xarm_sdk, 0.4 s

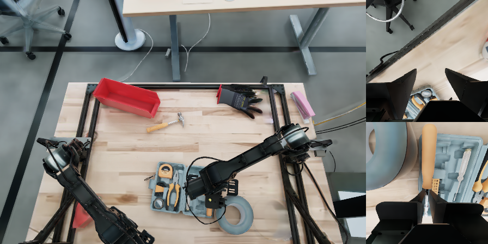R -142 -111 55, 0 0 -100, 10 100 0, 5. L -295 179 77, 0 0 -100, 55 83 0, 65. Camera -309 -19 1014, 43 2 -90, 1 -100 -2
right.set_servo_cartesian([-142.0, -111.0, 55.1, -179.8, -0.3, 174.5])
right.set_gripper_position(55)
left.set_servo_cartesian([-295.4, 179.0, 77.4, -179.9, 0.2, 146.6])
left.set_gripper_position(691)

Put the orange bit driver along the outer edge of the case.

right.set_servo_cartesian([-138.0, -111.0, 40.8, -180.0, 0.6, 174.4])
right.set_gripper_position(0)
left.set_servo_cartesian([-295.5, 178.9, 77.5, -179.9, 0.2, 146.5])
left.set_gripper_position(688)
